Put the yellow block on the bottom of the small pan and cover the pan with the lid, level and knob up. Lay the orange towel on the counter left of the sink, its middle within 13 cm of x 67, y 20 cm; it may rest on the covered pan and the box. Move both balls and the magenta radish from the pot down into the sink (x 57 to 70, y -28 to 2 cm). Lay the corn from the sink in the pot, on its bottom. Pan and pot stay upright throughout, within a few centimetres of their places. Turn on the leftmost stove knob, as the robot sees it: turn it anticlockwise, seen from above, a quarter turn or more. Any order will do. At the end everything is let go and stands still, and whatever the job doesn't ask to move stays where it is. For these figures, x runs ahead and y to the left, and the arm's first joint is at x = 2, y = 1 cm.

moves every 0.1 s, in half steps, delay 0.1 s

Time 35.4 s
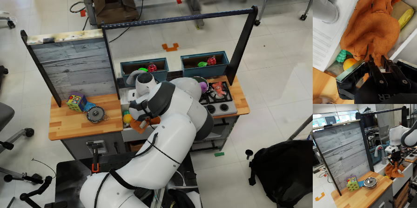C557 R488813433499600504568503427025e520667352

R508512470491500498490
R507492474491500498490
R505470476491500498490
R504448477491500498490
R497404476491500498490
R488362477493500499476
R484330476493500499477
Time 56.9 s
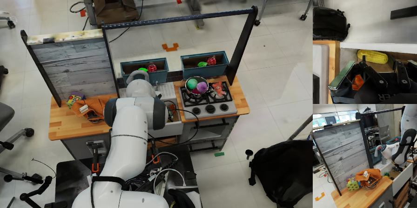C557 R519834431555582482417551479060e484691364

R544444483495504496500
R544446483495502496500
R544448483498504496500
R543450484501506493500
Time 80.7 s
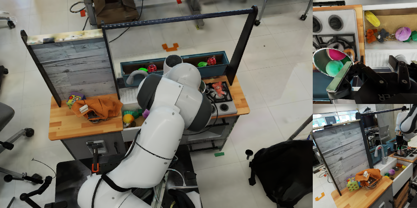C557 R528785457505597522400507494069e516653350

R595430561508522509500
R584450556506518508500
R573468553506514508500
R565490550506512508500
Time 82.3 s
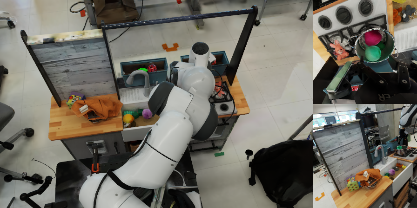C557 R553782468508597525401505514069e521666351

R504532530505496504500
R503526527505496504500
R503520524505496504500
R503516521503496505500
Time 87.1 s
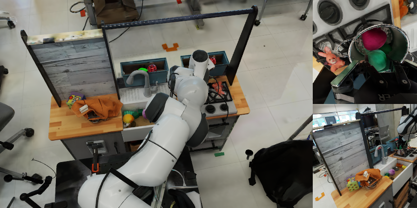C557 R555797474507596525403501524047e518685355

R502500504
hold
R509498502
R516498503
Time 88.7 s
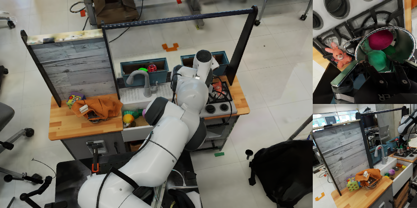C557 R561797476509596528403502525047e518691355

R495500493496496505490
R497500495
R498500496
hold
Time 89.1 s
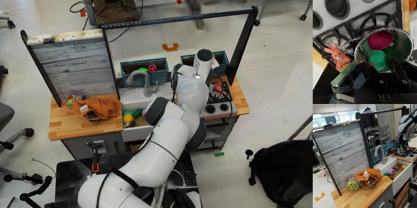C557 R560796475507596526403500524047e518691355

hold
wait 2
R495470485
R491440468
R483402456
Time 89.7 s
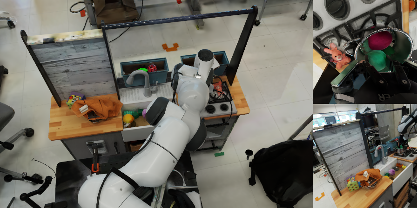C557 R560795475506596527403500523047e519687354

R476368445
R457388437496500499490
R439422427490498499490
R425468425489498498490
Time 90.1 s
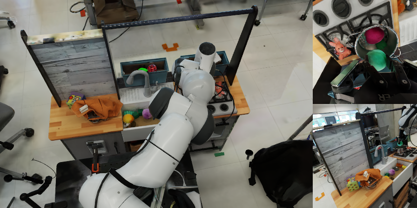C557 R557780472505596527402499521047e521672352

R421498426491498498490
R424512435493500496490
R429514439493500496490
R432510444494500495490
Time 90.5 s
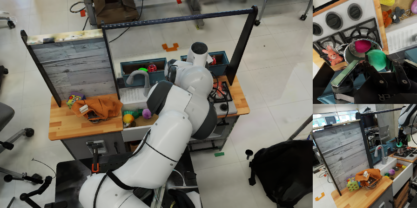C557 R543784465501598521402497517047e520662351

R437506448495500493490
R439504448495500493490
R441504446494500492490
R444506446494500492490
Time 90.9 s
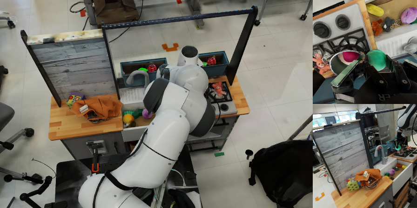C557 R531787460499599517401497514047e517659352

R445504447495500490490
R447504449497502492490
R447504449497502492490
R448504450497500492490
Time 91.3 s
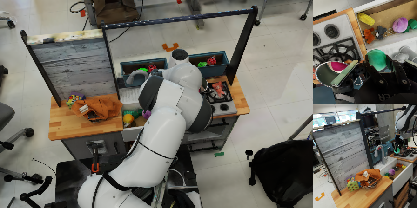C557 R522791456499599514401497512047e514658353

R448504450497500492490
R447504451497500492490
R448504453497500492490
R448502453497500492490
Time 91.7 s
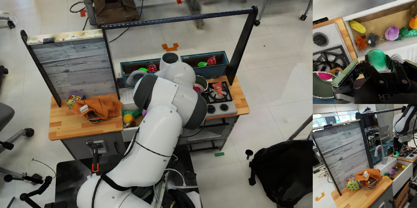C557 R510795450498600509400497509047e510656354

R448502453497500492490
R450502454497500492490
R450504454498500493490
R450504454498500493490
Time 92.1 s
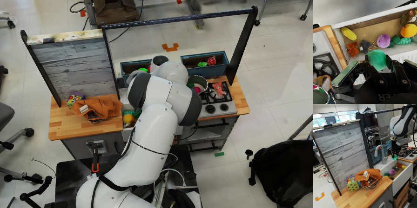C557 R501798446498600506400497507047e507656355

R450504454498500493490
R451504455498500493490
R450504457498500493490
R452508458499500492490
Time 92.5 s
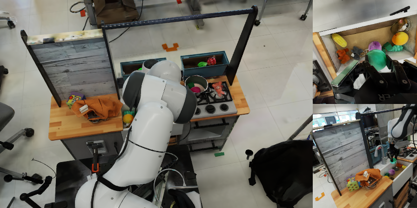C557 R489802440497600501400497504047e502656357

R453512460499500492490
R458524463498500493490
R462534467498500493490
R475550473501502493490
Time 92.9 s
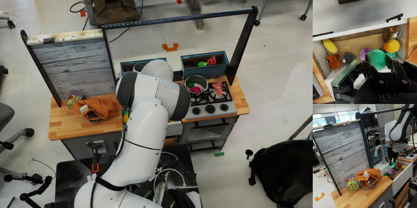C557 R480806435498600498400498501047e499657359

R486564480502504494490
R496574489505506494490
R504578501507506495490
R509582508508504494490
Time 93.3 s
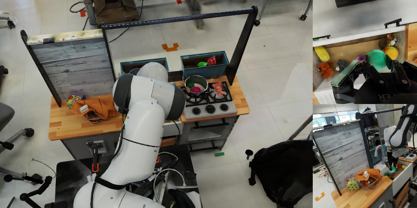C557 R477814432498600496400498501047e496662360

R511578512508504494490
R511560515508504494490
R510550513508504494490
R510540513508504494490
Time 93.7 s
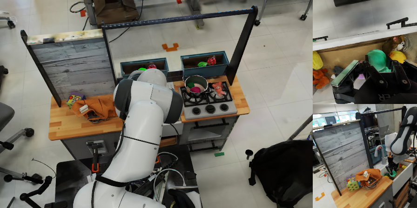C557 R478825431498600496400498501047e495671362

R511536512508504494490
R509530511507504495490
R509526508507504495490
R509524508507504495490
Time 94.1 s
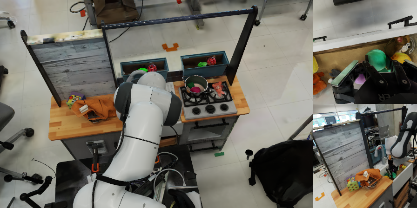C557 R478829432498600496400498502047e495675363

R509522505507504495490
R510522503508504494490
R509524502508502494490
R510520501507502495490
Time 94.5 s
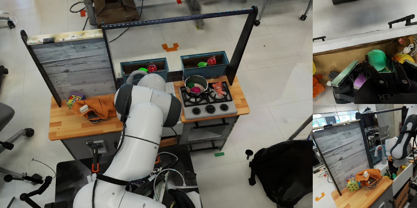C557 R478831432498600497400498502047e495677363

R508518499507504495490
R510516498507504495490
R510516498507504495490
R510516498505504494490
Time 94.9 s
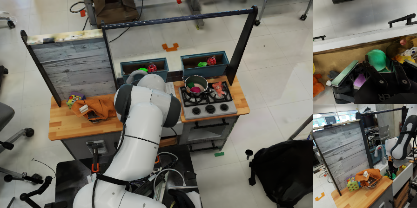C557 R478831432498600497400498502047e495677363

R510516498505504494490
R510516498505504494490
R508516497505504494490
R510516495504504495490
R511516494
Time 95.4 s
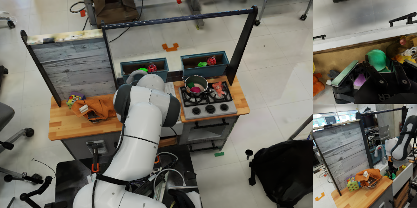C557 R478832433499600498400499502047e494677363

R511516494
R509516492
R510508495
R510500498
R508502497503504497516
R508502497503504497516
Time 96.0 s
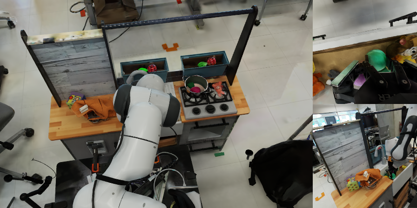C557 R478832433499600498400499502050e494677363

R508502497503504497516
R508500497503504497510
R507498501
R504496501
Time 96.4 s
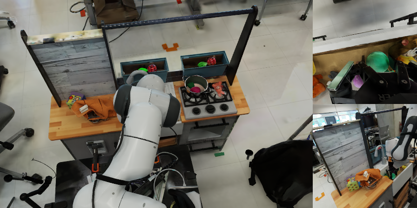C557 R478832432500600499400500503063e494678363

R503494500
R501494498
R500494497
R500494497
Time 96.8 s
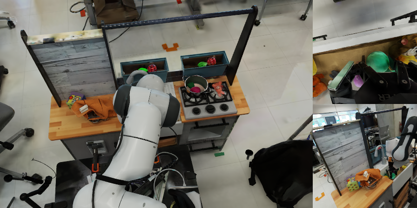C557 R479833433500600500400500504062e494677363

R501494496
R501494496
R501460493
R502428491
R511384491
R518354489
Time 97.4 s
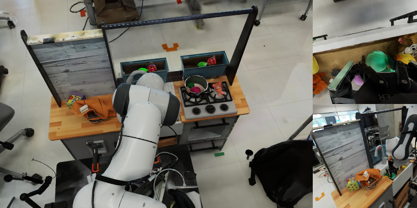C557 R479824434501600501400501503062e495669362

R551354499500496500500
R580366505499494502500
R591398507499492502500
R592424510499490504500
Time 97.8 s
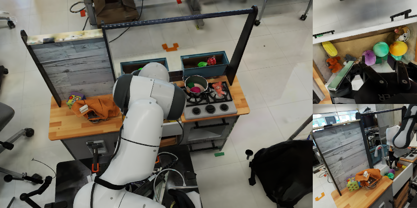C557 R488807437502600505400502504062e499658359

R582444512499488504500
R552464508496488505500
R546464514497488503500
R548460521497488503500
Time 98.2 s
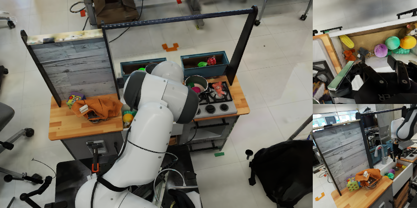C557 R501800439501600507400501501062e507653354

R562454529499488504500
R552460526497490503500
R560458528499492504500
R562458529499492504500
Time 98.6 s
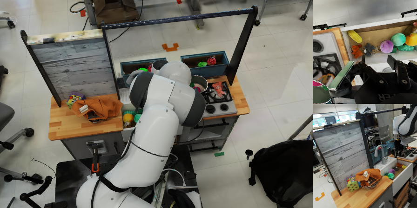C557 R510795443502600508400502498062e511652352

R568454535499490504500
R552462529499492504500
R555460531499492507500
R558458531499492507500
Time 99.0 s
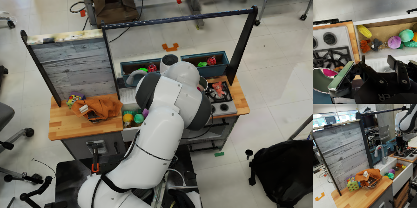C557 R520789447502599510400503496062e515651350

R567452536499490507500
R553462530499492507500
R555462531499492507500
R558462534501492508500
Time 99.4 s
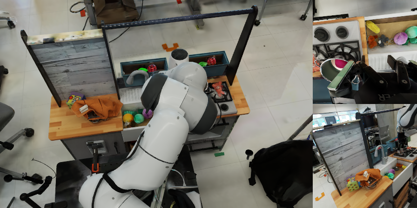C557 R529784450503599512400503494062e518651348

R565458538501490508500
R552468532501492508500
R558474534501492508500
R560480538502492510500
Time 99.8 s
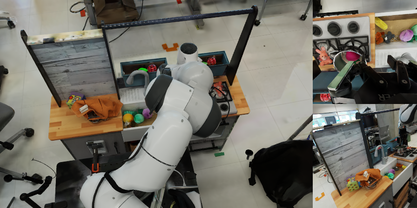C557 R538777454503599513400504491062e521651347

R566490543502492510500
R570498544504492511500
R570514544504492511500
R569526546504492511500
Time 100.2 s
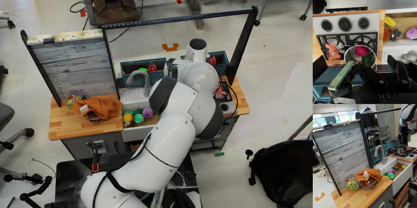C557 R549775458504599515401505489062e523656347

R554544541502492513500
R537552537502494513500
R525554532502496513500
R516542524501496511500
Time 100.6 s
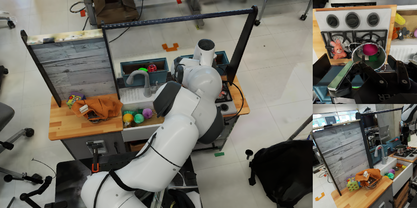C557 R555781462502599516401504487062e525664348

R509536521499496510500
R504528517499496510500
R503526515501496508500
R502526513501496508500
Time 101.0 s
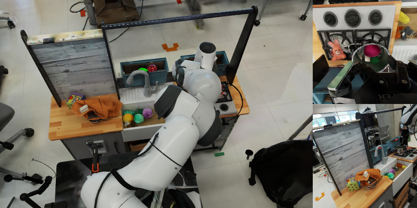C557 R555784463502599516401504487062e525669349

R504526511501498508500
R506526511501498508500
R506526511499498507500
R508522509499496507500
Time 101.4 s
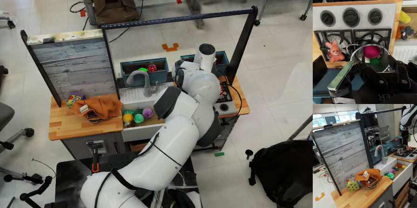C557 R555787463501599516401503487062e525671350

R508516509499496507500
R508512507499496507500
R509508505499498507500
R507508504499498507500
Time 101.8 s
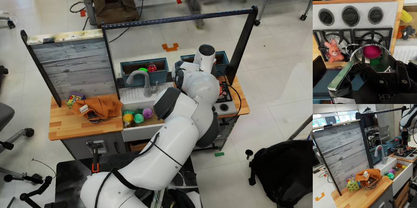C557 R555788464501599516401503487062e525673351

R507508504499498507500
R508504507500496506500
R506500508
R506496508
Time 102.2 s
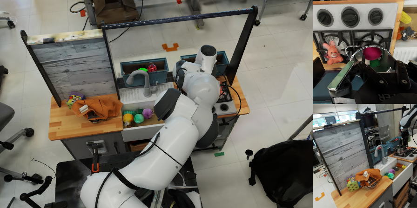C557 R555790464499599515401501486062e525675351

R503496505
R502496501
hold
hold
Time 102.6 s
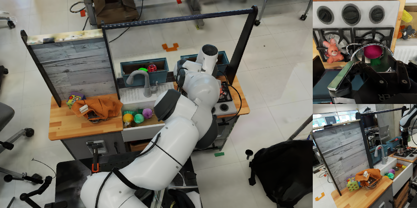C557 R556789465498599516401500485062e525676351

hold
hold
hold
hold
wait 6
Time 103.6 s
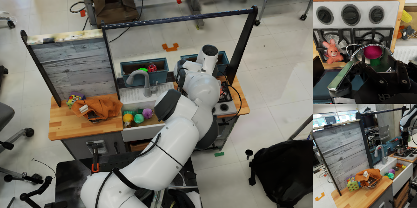C557 R556790464497599516401500485063e525677351

R501496498
R502496501
R502496501
R501512511504498501505
R502528523507496501505
R504544532511494502505
R504560541516494503500
R506566542514496502500
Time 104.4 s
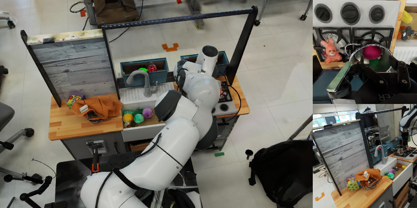C557 R555792465496598517402499482068e525680351

R507568538513500500500
R505572531508502499500
R501572530508502499500
R502552528507502498500
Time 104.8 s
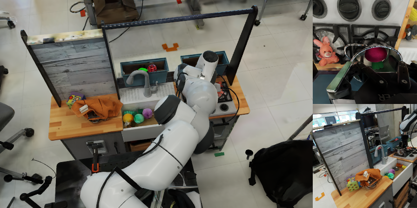C557 R555800467495598520402499481068e523688352

R503534527507502498500
R504518522507502498500
R504516517
R504514514
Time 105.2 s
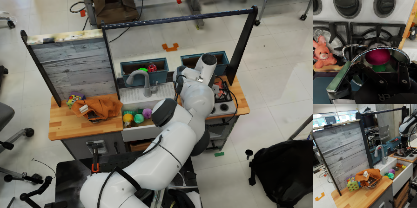C557 R555803469495598521402500481068e521693352

R502514513
R502514513503502500460
R501512508503502500460
R500514506500502500460
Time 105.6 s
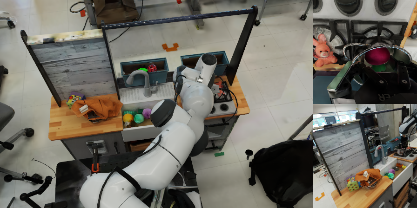C557 R556802471496597523402501481054e521694352

R494518498499502502460
R493518496499500502460
R492518493499500502460
R494518492497500503460
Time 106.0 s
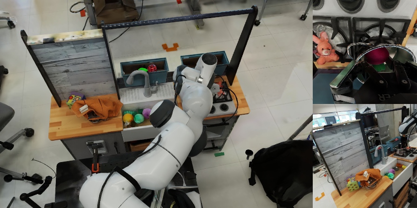C557 R556802472497597524402501481053e520695353

R494518492
R494518492
R492518491
R492518491
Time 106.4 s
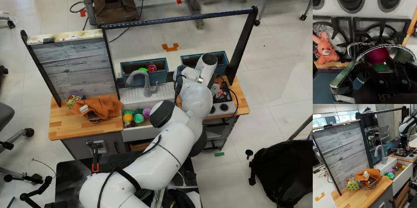C557 R557802472496597524402501481053e520695353

R486488477
R480458465
R480412465
R487370463
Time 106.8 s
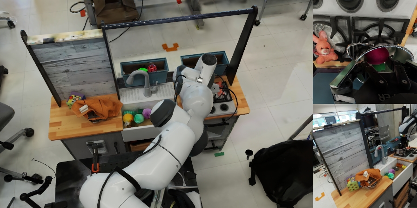C557 R554801471495597524402500480053e522690352

R486348459494506500490
R480344453494508498490
R461392438489514498490
R446442427489520498490
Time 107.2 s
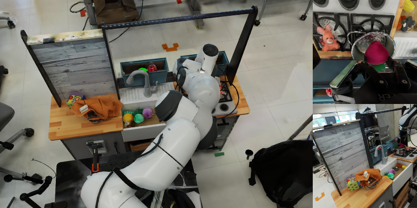C557 R550782470494597524402498482053e525673350

R440484422487522497490
R446506422488524495490
R453512425490524494490
R459506431491524492490
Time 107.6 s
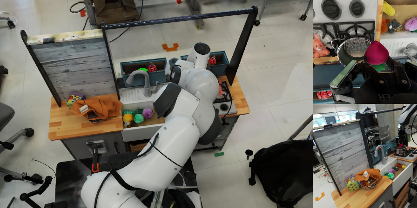C557 R539785464493598520401495490053e524665349

R461502435491522492490
R461498438489522491490
R463496439491522489490
R463496442492522491490
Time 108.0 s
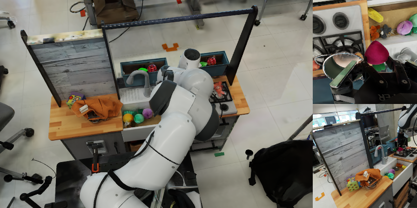C557 R528791457493599516400493500053e521661351

R463496442492522491490
R463496442492522491490
R465498443492522491490
R465496443492522491490
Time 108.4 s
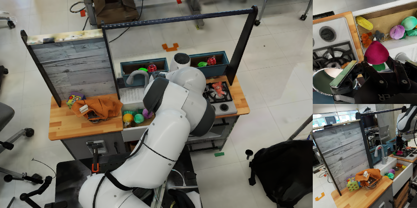C557 R519795451494599512401493509053e516659352

R463496445494522492490
R465496446495522490490
R465498446495524490490e455452503
R465500446494524492490
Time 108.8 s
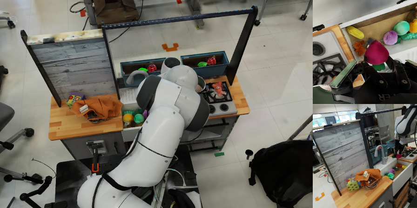C557 R511799447495599509402494516053e512658354

R467504450494524492490
R470508453492524493490
R477518459495522493490
R482526463497520495490
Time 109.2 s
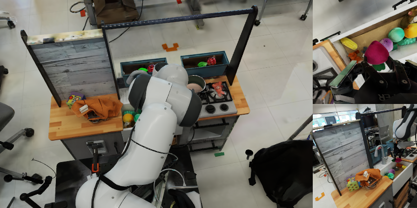C557 R502805440497600504403496525053e507658356

R489540472500514494490
R497552479501512496490
R506560487503510497490
R512564495503508497490
